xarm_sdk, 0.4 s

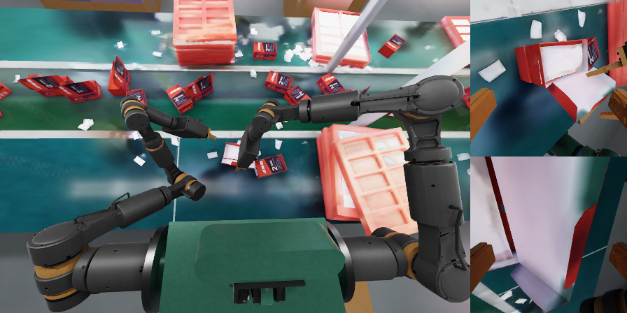R 308 -7 175, -28 28 -92, -92 17 34, 72. L 392 123 219, 1 -64 -77, -27 -74 61, 72. Camera 108 45 857, 30 -5 -95, -2 -100 5
right.set_servo_cartesian([307.9, -7.0, 174.7, 159.7, 11.9, -105.1])
right.set_gripper_position(848)
left.set_servo_cartesian([391.6, 123.1, 218.8, 141.7, -10.4, -11.8])
left.set_gripper_position(850)

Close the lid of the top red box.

right.set_servo_cartesian([316.4, -10.2, 168.0, 174.0, 12.5, -101.9])
right.set_gripper_position(850)
left.set_servo_cartesian([391.6, 123.1, 218.7, 141.7, -10.4, -11.8])
